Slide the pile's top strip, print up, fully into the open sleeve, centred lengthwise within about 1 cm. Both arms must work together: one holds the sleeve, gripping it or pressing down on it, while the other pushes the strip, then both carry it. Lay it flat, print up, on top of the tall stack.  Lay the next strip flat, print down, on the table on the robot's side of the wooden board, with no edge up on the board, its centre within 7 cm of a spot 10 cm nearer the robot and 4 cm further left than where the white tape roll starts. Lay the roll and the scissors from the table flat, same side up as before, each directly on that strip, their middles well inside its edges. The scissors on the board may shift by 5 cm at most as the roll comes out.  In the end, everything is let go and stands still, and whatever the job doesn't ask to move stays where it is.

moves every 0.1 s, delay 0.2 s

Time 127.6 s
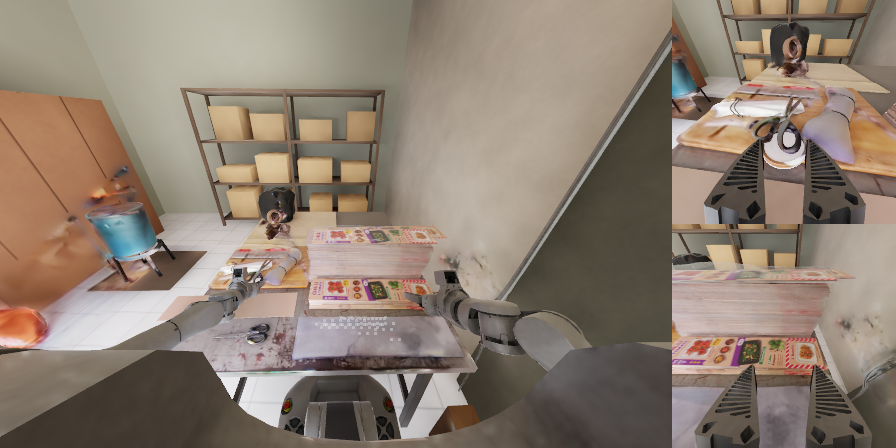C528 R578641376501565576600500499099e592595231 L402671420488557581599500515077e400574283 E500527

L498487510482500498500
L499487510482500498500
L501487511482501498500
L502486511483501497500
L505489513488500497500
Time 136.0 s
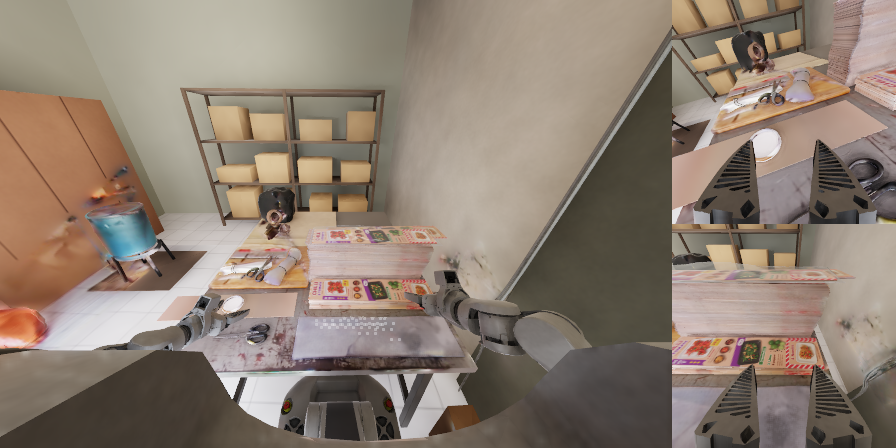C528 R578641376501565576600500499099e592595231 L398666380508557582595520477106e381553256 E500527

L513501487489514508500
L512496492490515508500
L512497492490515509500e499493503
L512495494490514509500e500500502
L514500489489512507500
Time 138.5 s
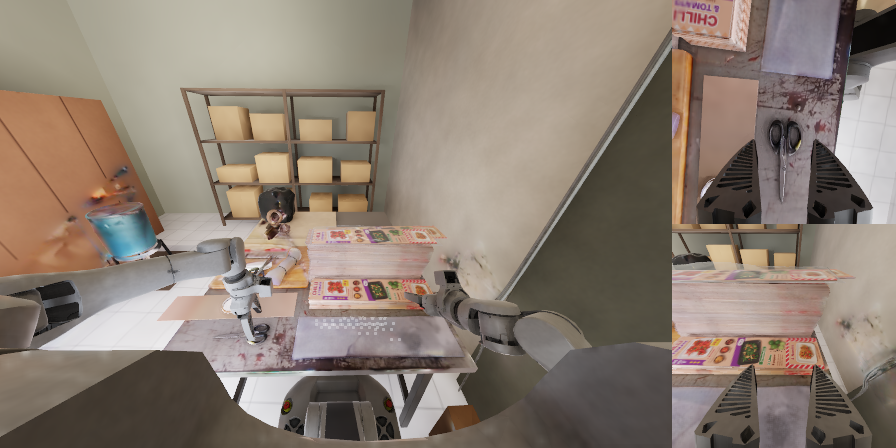C528 R578641376501565576600500499099e592595231 L427666361505600501512500401098e390547293 E500527

L499495508
L499497505
hold
hold
hold
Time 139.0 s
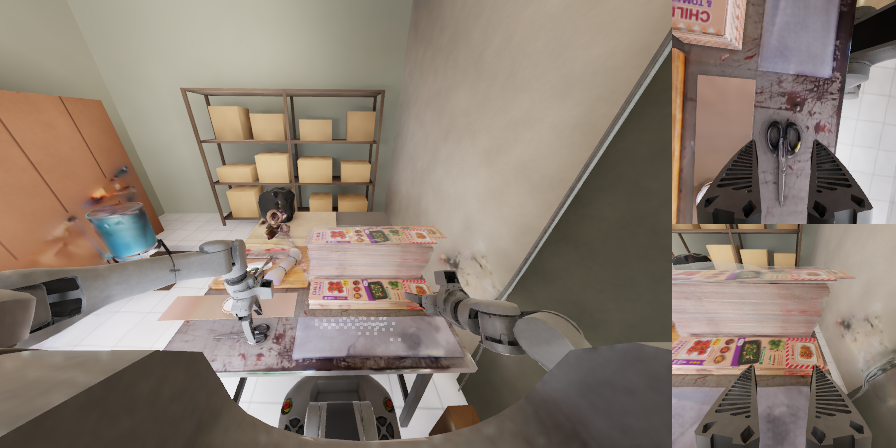C528 R578641376501565576600500499099e592595231 L427668361504600500512499401098e390546294 E500527

hold
L501506501500502500500
L502513501500503500500
L501511499
L500511498
L500512498e503498505
L500511497e503497506
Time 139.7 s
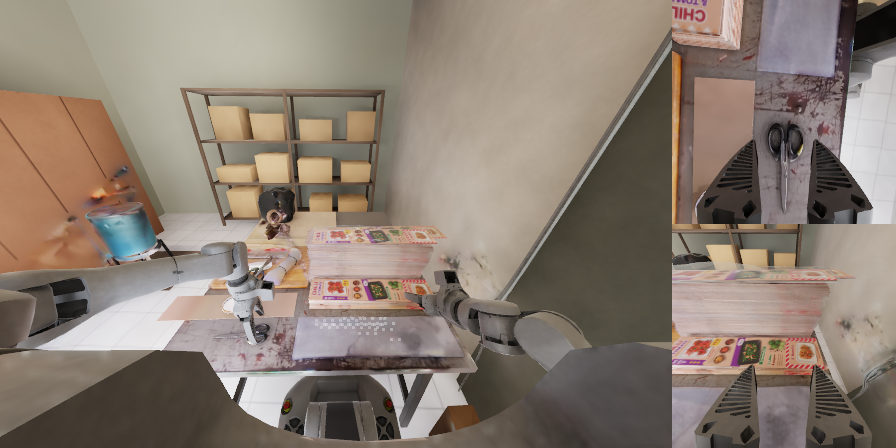C528 R578641376501565576600500499099e592595231 L428671362505600500509500400098e391547295 E500527

L500503504
L500505503
L501506499
L501506498
L500507497
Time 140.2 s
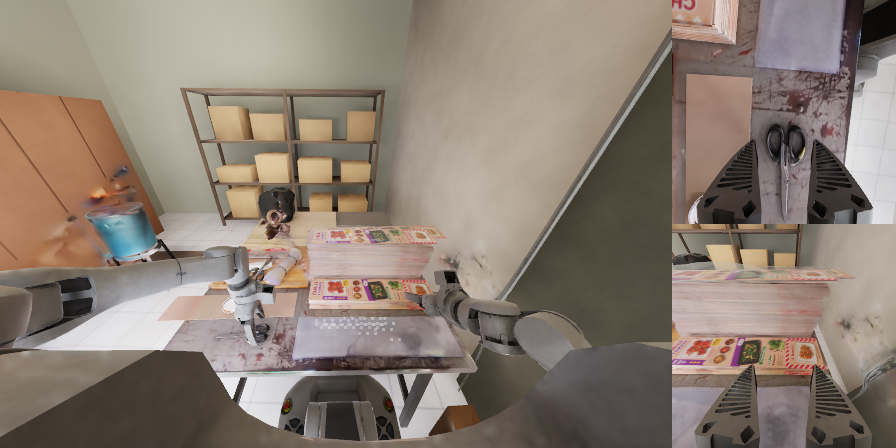C528 R578641376501565576600500499099e592595231 L427675362505600500509500400098e392547297 E500527

L500508496
L500508496e502497504
L501506496500501500476e501496504
L500498504501501500476
L500498502500500500491
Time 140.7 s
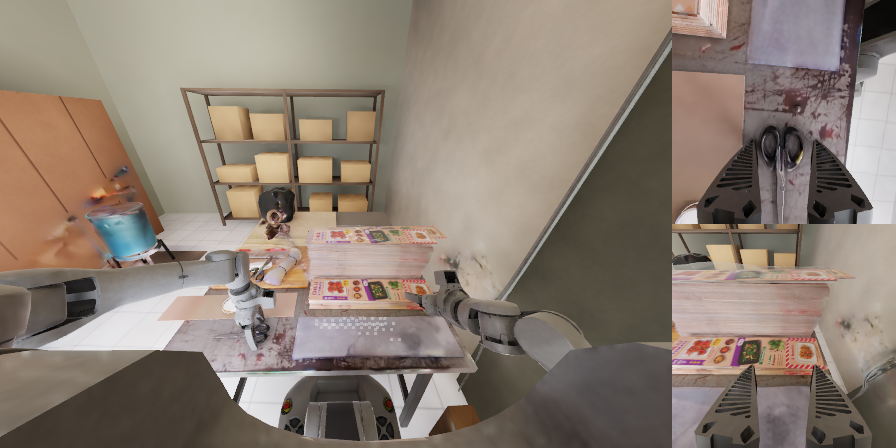C528 R578641376501565576600500499099e592595231 L428678360505600499509499400098e393547298 E500527

hold
L500501498
L499501497
L499501498
L500501498500500500481
L500500499500500500481
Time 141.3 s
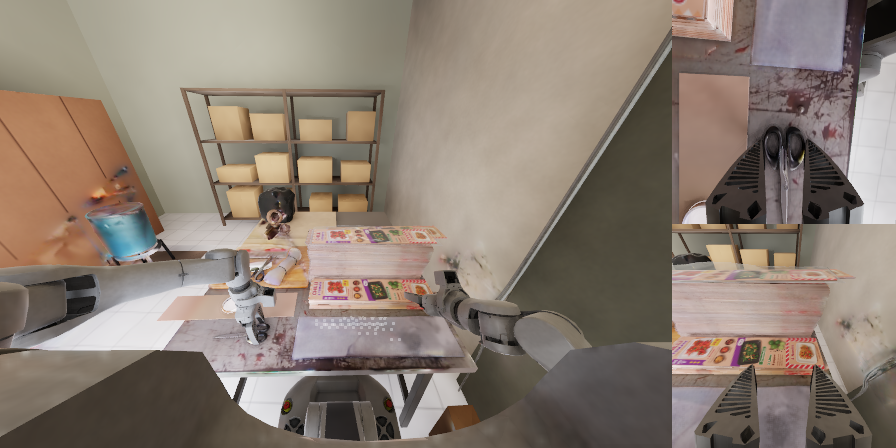C528 R578641376501565576600500499099e592595231 L428678361505600500508500400072e393546298 E500527

L499500499500500500484
L499501500500500501485
L500501500500500501485
hold
hold
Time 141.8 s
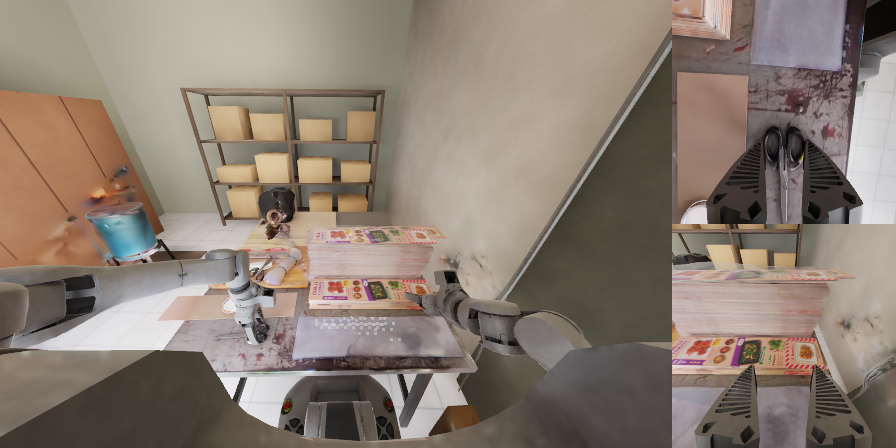C528 R578641376501565576600500499099e592595231 L428678361505600500509500400070e393546298 E500527

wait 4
L500498500
L500495500
L500487501
L499480503
L506483518
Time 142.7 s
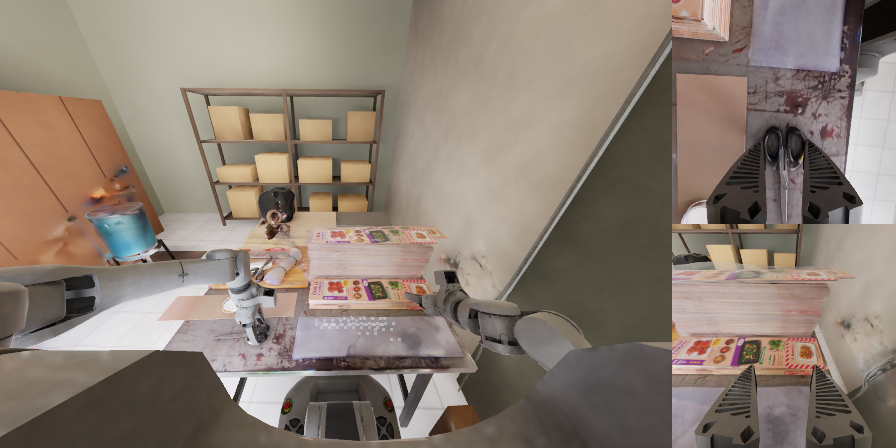C528 R578641376501565576600500499099e592595231 L428677360504600500508499400070e393546299 E500527

L512489532
L512493526
L514496525501500499490e516495519
L515498530e523495524
L517493537
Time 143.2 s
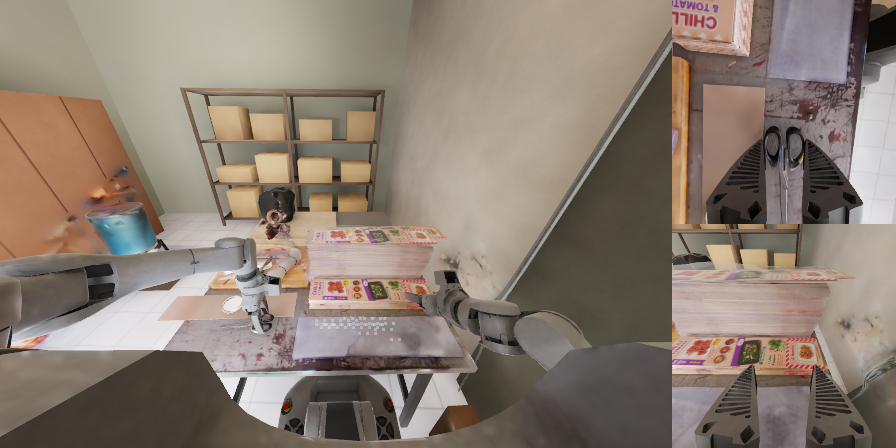C528 R578641376501565576600500499099e592595231 L431672368504600499509499400070e397545304 E500527

L519495535
L519498532500500500490
L518497530
L517497529
L515498527501500500490
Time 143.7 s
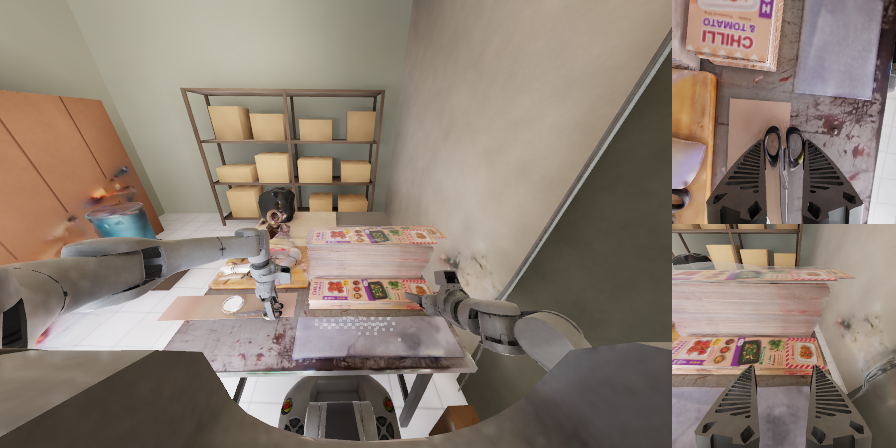C528 R578641376501565576600500499099e592595231 L438672383504600500510499401070e409544315 E500527

L515498525e533493518
L512498520e531492515
L508493518
L507499512
L506504509
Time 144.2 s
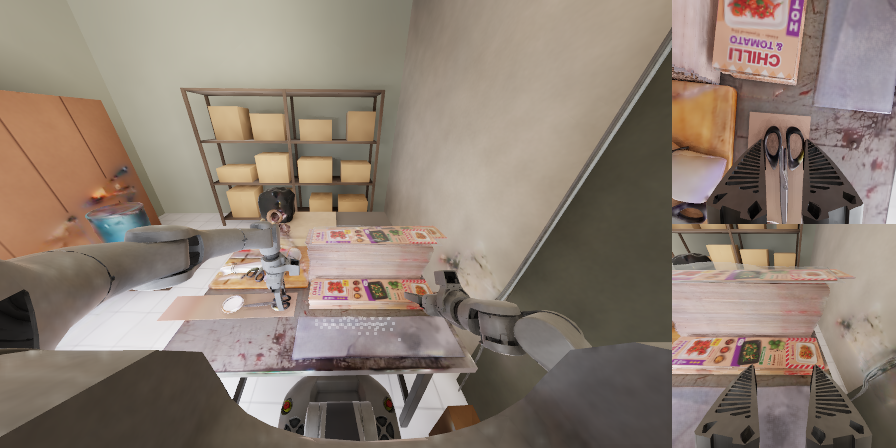C528 R578641376501565576600500499099e592595231 L443672393504600500511499401070e424543322 E500527

L506505508
L505504505500500499490
L503506502e514500504
L503507501e513501503
L502502506
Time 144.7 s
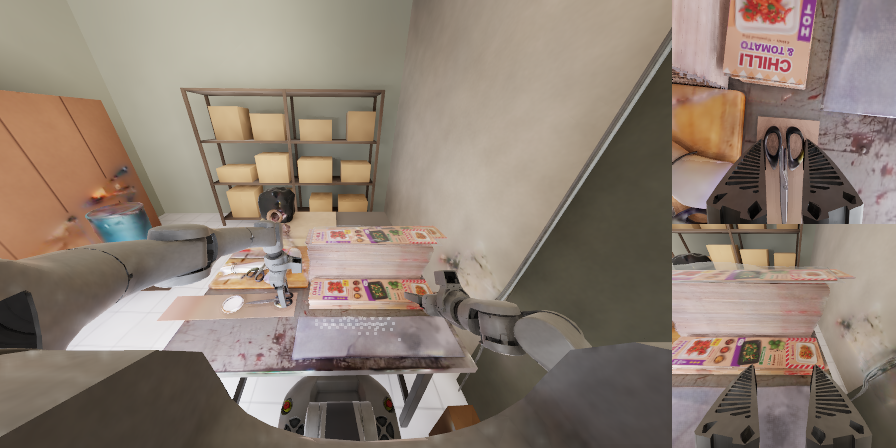C528 R578641376501565576600500499099e592595231 L445674396504600500511499401070e430544324 E500527

L503502504
L502504502
L502504501
L502502501
L502500502
